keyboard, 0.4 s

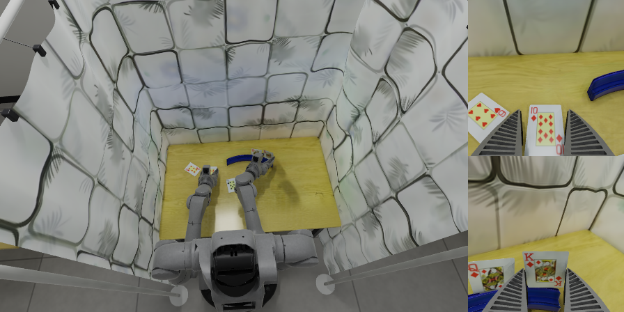R 167 1354 754, 48 50 73, 87 -17 -46, 59. L -175 1407 695, 2 67 74, 100 0 -2, 67. Camera 1447, -2 87 49, 100 3 0

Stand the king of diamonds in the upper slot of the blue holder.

R> f3 w2 x11 L> x1
